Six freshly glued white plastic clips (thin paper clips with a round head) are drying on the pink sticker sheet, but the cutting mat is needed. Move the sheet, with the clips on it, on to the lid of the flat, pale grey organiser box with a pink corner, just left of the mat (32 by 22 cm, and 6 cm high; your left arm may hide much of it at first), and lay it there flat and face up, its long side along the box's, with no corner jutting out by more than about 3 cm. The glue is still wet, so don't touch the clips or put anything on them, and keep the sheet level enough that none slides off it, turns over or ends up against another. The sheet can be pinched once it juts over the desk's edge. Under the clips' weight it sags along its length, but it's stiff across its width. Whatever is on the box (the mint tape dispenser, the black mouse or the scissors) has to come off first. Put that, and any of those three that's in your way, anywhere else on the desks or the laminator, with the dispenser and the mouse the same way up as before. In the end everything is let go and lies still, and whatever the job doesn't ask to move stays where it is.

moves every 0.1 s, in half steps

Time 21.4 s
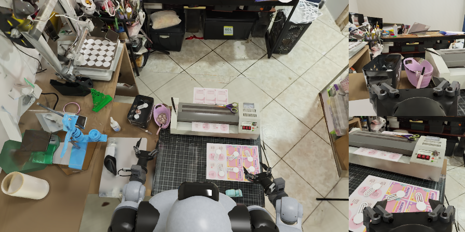C564 R588798330478562575596502526090e584751184 L458789363517525595599499483090e434769202

R499500496500496500500 L489498492498498500500
R497500493500492500500 L479494482
R494500485500482500500e546462494 L461490469496496501500e452458474
R492498478500474500500e560450496 L448488459491494503500e443444468
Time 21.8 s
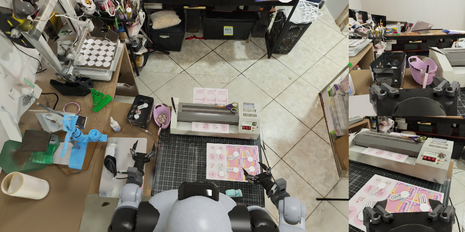C564 R586797328470561573593502536090e589747184 L452788359514528595599498486090e431764199

R495504469498468500500 L445486454491494505500
R493504468500466500500 L445486456493494503500
R495506469500466500500 L443490456492494501500
R493506468498466500500 L441490455491492503500e476434461
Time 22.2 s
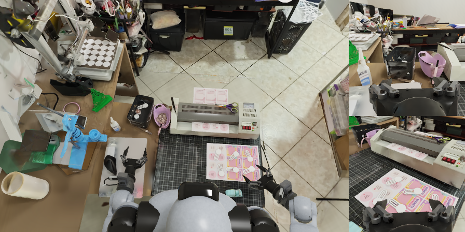C564 R583798321452561563581502559090e600740186 L441786350510534594600498491090e427753191

R495506469498466500500 L441492453491492503500e474430463
R493506470500466500500 L445494454491494503500
R493508470500466500500 L443494454493494503500
R491508470500464500500 L441494453493494503500
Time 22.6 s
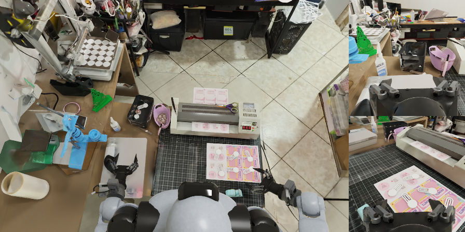C564 R581799315437561549563502578090e610736191 L429785341505539592600498495090e425740184

R491510470500464500495 L441500453491492503500e497434471
R493510470500464500495 L441498455491492503500e494432477
R491512470500466500494e562458543 L443500454491494503500
R491512472500466500500e567448548 L441500453491494503500
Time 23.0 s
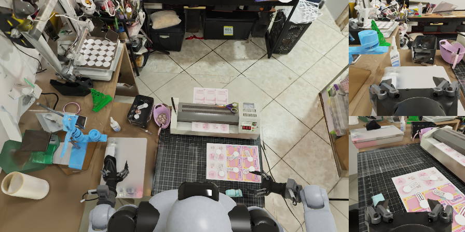C564 R578800308427560531540501592085e621731199 L418784332501544590600499500090e425728179

R491516468498466500500 L444504458491494503500
R492514474498472500500 L451504465493494503500e494448489
R493510483500480500500e540462539 L460502471495494503500e489450494
R497504491500488500500e533456530 L479504482
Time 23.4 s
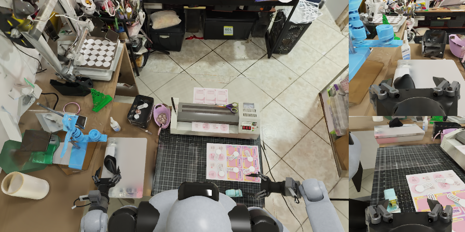C564 R577802304422560517523501597084e630724207 L410785325496548588600500504090e426719176

R497508481498484500495 L484502485496498501500
R493510479500478500495 L482500485
R493510479500478500500e534464550 L482500485e490472500
R496508485500482500500e534460550 L487502492e483474503
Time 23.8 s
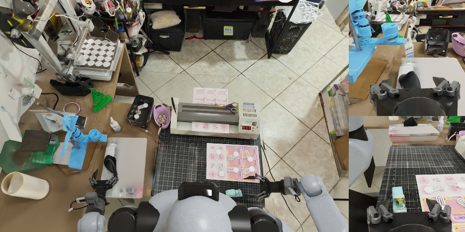C564 R576804300421560506508501600080e635718215 L407785323496549587600501505090e425715176

R496508485498484500500 L494504497
R498506487498488500500
R496506487498488500500
R497504491500490500500e517476531
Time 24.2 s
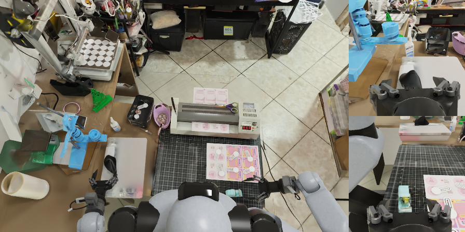C564 R575805298420560499499501600080e639715220 L406785323496549587600501505090e424714176

R497502493500490500500e517472533 Le487486504
R499504492500490500500 Le485484504
R499502496
hold
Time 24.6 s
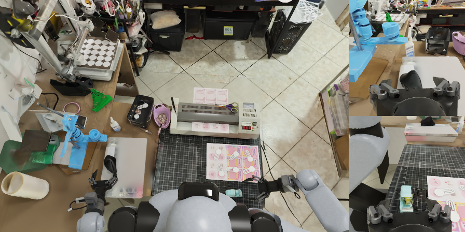C564 R575805297420560495494501600080e641711225 L406785323496549587600501505090e422713177

hold
hold
R494510497 L501510506
R488518498 L500522512
R476530496 L498540524
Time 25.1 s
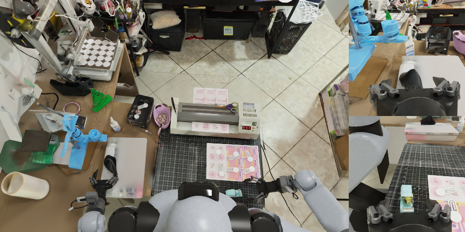C564 R573808296421561495494501600080e641711227 L406788325495549587600501505090e420715178

R470538497 L497554532
R470536495 L499552532
R476534496 L500546526
R484528497 L499536520
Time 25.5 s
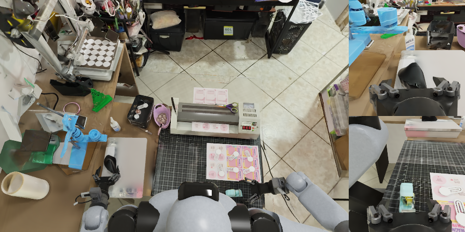C564 R567815296420560495494501600080e644709234 L406798330495549587600501505090e414725183

R490522498 L499530516
R496512499498500500460 L501514508498500500460
R500504500498500500460 L499504504498500500460
R502500502500500500460 L500498502500500500460
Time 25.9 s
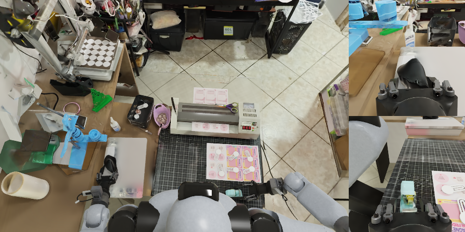C564 R566818295420560494494502600044e645708238 L406801331496550586600500505056e413728185

R502500502500500500460 L500496502502500500460
R500500502500500500462 L500496502502500500460
R500500502500500500467 L500498502500500500460
R500500502500500500467 L500498502500500500460
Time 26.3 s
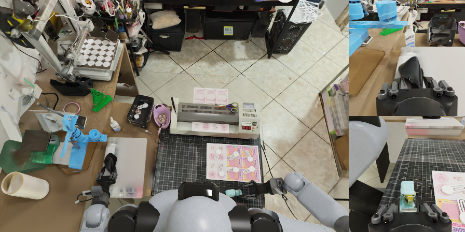C564 R566818296421560494494502600034e645708239 L405801331496550586600500505050e413728185

R500500502500500500468
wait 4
L500492498
L501482496
R500488500 L501468492
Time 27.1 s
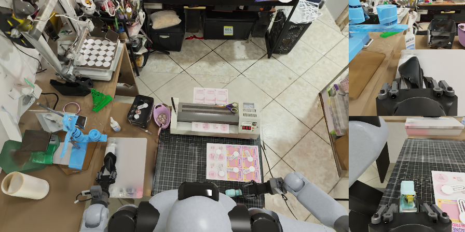C564 R567818296421561494494502600034e645709238 L405798332496550587600500505050e413727184

R498478500 L500456490
R494468501 L499466494
R492466501 L501482496
R492470501 L501494496
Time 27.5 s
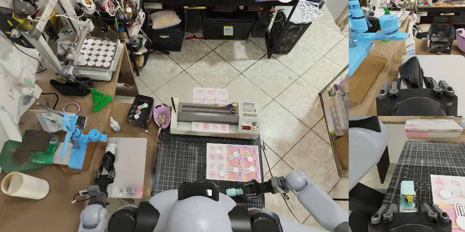C564 R566812296421561494494502600034e643710232 L405792331496550587600501505050e414723182

R494476499 L501494496
R494480499 L499496496
R496486499 L501498496
R496488497 L501502496
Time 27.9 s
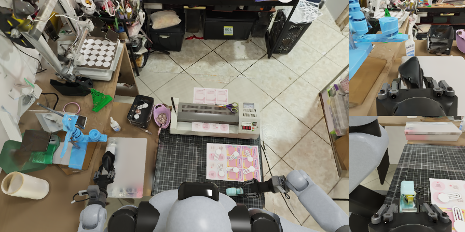C564 R566809296421561494494502600034e642711229 L405791331496550587600501505050e415722182

R496488497 L501502496
R494486497 L499504496
R494486497 L499504496
R496488497
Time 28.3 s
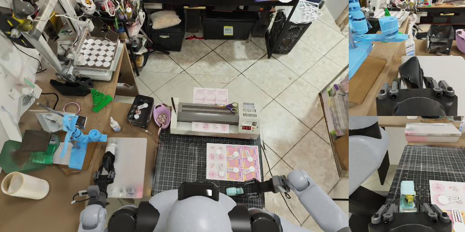C564 R566807296421561494494502600034e642711227 L406791330496550587600500505050e415722182

R496492497
R496496497
R497498495
R498498498
R498498498
R498498498
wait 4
R486498502 L496498489
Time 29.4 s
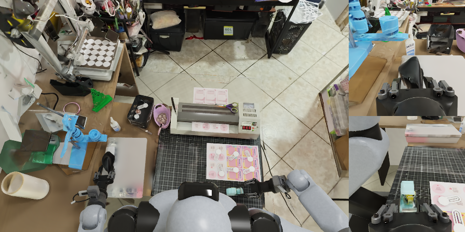C564 R565806296421560494494502600034e642711227 L405791330496550587600500505050e415721181

R473496504 L490498478
R450494506500502500490 L478500462
R436492509 L472500451
R440490506 L473502455
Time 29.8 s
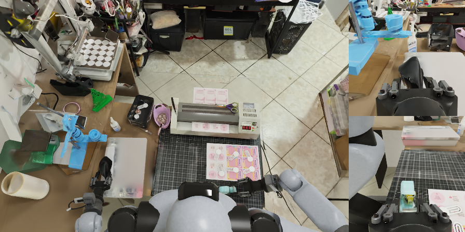C564 R555805298420560496496502600034e643710230 L402791322496550587600500504050e420715178

R440492506 L475502457
R434492509502500500490 L475500455
R434490509 L473502455
R435488513500500500490 L469504456
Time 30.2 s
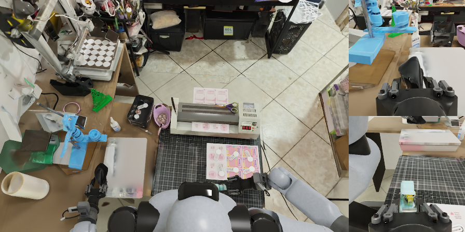C564 R543804301420560497497501600034e645708240 L398791314496550587600500504050e425708175

R434488519500502500490 L465504455
R436486516 L463506457e502464498
R441486522 L460508463e493470503
R443486535500500500490 L459510465
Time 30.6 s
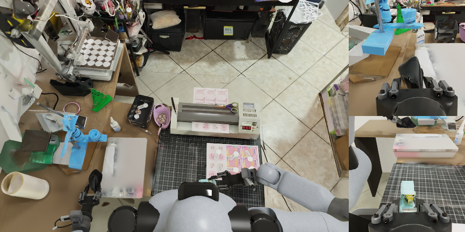C564 R530801306420560499499501600034e646703258 L391792306496550587600500505050e426703175

R450488534 L457510468
R457486539500502498490 L454510472
R461484550 L451512475
R465484553 L451512479
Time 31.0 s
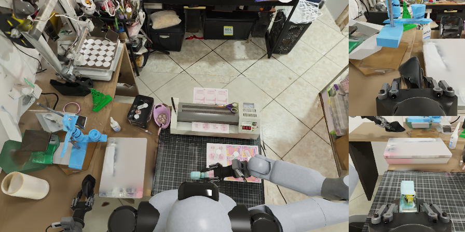C564 R521797315420560499501502600034e644698276 L382794300496550586600500505050e424703176

R478486559500502500490 L450514485
R485484566 L447516489
R489486567 L449514491
R493486568502502498490 L449514491
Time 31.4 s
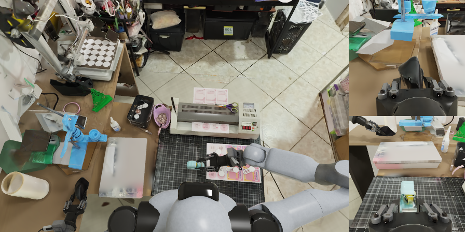C564 R517794328420560500502503600034e640696287 L373797297496550586600500505050e420705177

R498486573 L447514491
R500484569 L449514491
R502484573502502498490 L450518494
R503482576502504498490 L454522494
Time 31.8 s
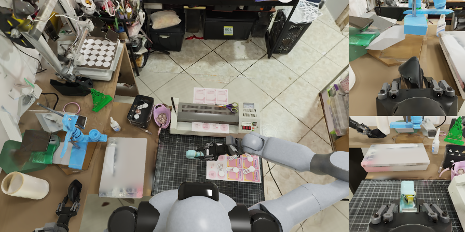C564 R516791341420560501504503600034e636694294 L364801295496550586600500505050e416708179

R504484574 L458524495
R504484572 L474528496
R503484576502504498490 L490530500
R504484574 L498530502
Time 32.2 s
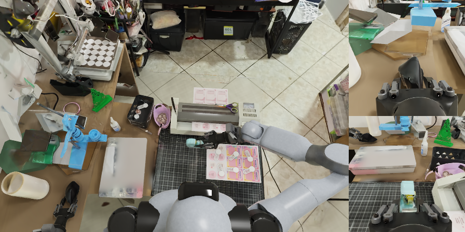C564 R517787355420560503506502600034e633692300 L359806294496550586600501505050e413713181

R506486572 L499522504e502524502
R507490576502502500490 L498514502e504520501
R506490574 L500510502
R508494572502504498490 L498506502500498500538
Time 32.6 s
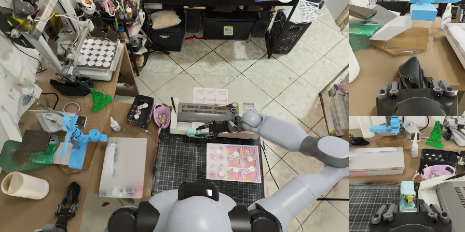C564 R518785368420560504507502600034e628692306 L359809295495550586600501505051e413716181

R507494576 L500502502500500500538
R508496574 L500500502500500500533
R508498574500504500490 L500500502500500500515
R509498579
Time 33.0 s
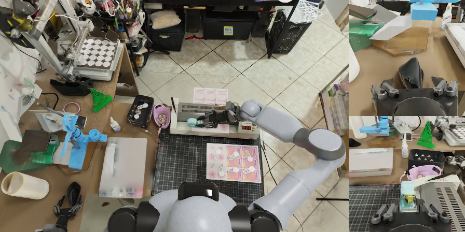C564 R519784382420560505509503600034e623693313 L359809295495550586600501505086e413716181

R510500575
R511498577
R511500579502504498490
R509498577
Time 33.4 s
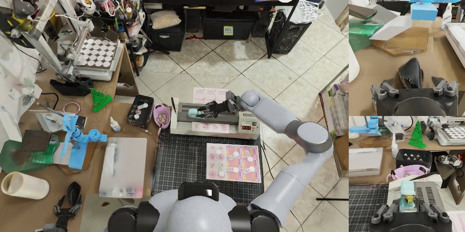C564 R520784396420560506510502599034e616695320 L359810295495550586600501505086e413716181

R510502573 L501492496
R509506577502504500490 L499484492
R508504560 L499486492
R507516532 L501472484
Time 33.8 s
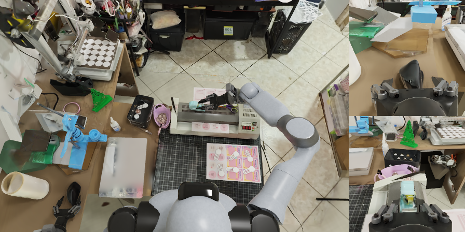C564 R522786408420560508511502599034e610699326 L359807294496550586600501505086e414714181

R502526514 L503458480
R499524504 L499468482
R499512504 L500474486
R501506506 L502474486
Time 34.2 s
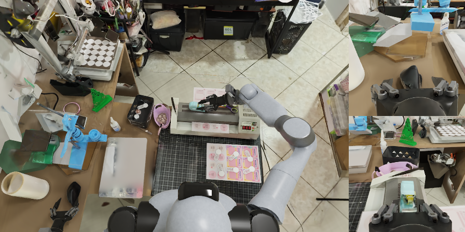C564 R522790409420560508512502599034e609702327 L359800290496550586600501505086e417709179

R499506504 L500474486
R500504502 L502480490
R499504504 L499484492
R499504504 L501490494
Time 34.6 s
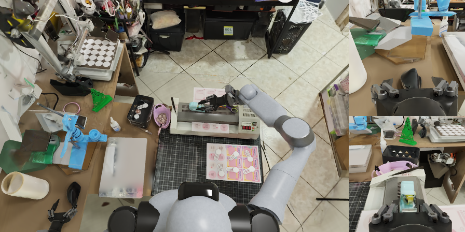C564 R522791408420560508512502599034e608702327 L359797289495550586600501505086e418706178

L501490494
L501490492
L499488492
L501488494
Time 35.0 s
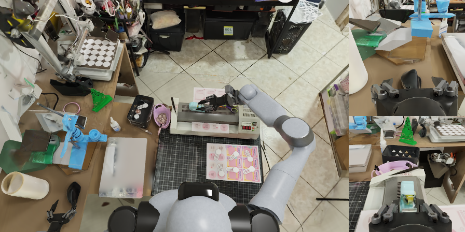C564 R522791409420560508512502599034e608703327 L359795288495550586600501505086e419705177

L501490494
L501496496e511506496
Le509508495
hold
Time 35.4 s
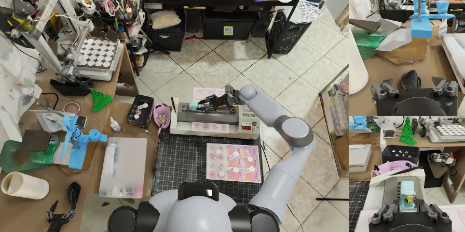C564 R522791409420560508512502599034e608702327 L360794287495550586600501505086e421705177

hold
hold
R500498500500500500534
R500498500500500500534
R500500500500500500529
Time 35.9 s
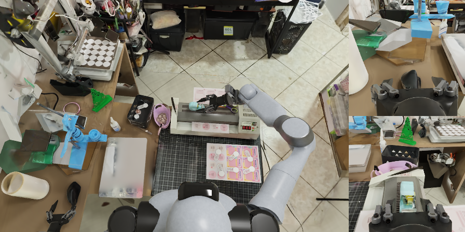C564 R522790409420560508512501599060e608702327 L360794287495550586600501505086e421705177

R500502498500500500511
hold
hold
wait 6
R508490499
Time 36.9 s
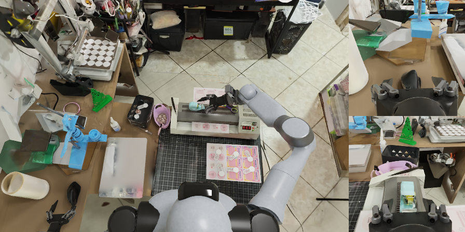C564 R522790409420560508511501599066e609702327 L360794287495550586600501505086e421705177

R514478498
R527458498
R532444493498502500500
R541452483496508501500
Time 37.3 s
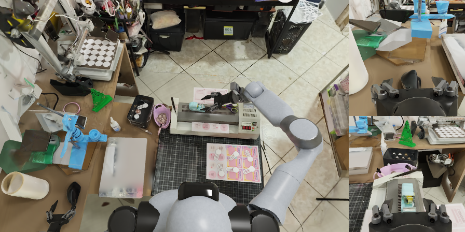C564 R528782408421560509513502599066e614698323 L360794287495550586600501505086e421705177

R544464469491514505500
R544486455487520506500
R541496448485522506500
R538502442485522506507
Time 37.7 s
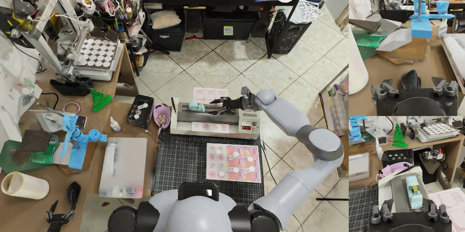C564 R538780399421559516528512595067e625695311 L360794287495550586600501505086e421705177

R538502444485522508507
R538502444485522508507
R540504446485522508500
R538502446485522508500
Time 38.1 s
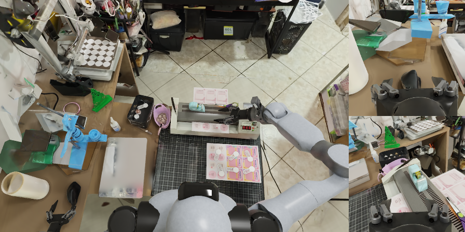C564 R547781388421557523543524587074e635695296 L360794287495550586600501505086e421705177

R538504446483524505500
R538502446485524508505
R538500446485522508505
R540504446485524508506
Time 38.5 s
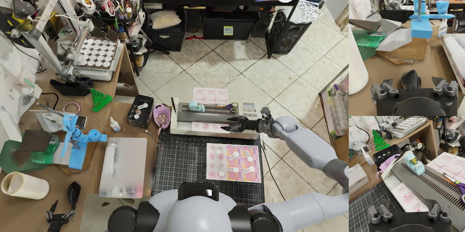C564 R556782377424557531557536574078e642697279 L360794287495550586600501505086e421705177

R539500448485524508500
R540504446485522508500
R539502450486522508500
R539506448484522509505
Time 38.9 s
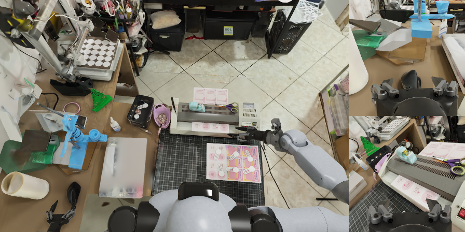C564 R565784367427557537566546559081e646702260 L360794287495550586600501505086e421705177

R539508450484520509505
R541510452486520512505
R541510452486520512500
R543514451484520513500
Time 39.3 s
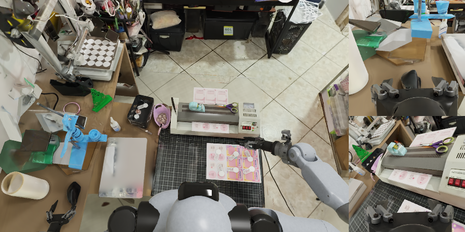C564 R573786356428556541569558543086e645708244 L360794287495550586600501505086e421705177

R543514452485518514500
R543516452485516514500
R543518452485516516500
R546520455485516518500
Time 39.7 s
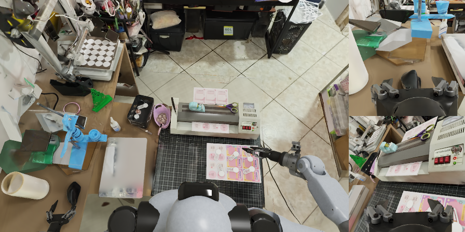C564 R581789346427552544567569529086e643711231 L360794287495550586600501505086e421705177

R547524453485516518500e491484468
R547528453485516518500e493476479
R547530453485514518500
R548530455486514520500
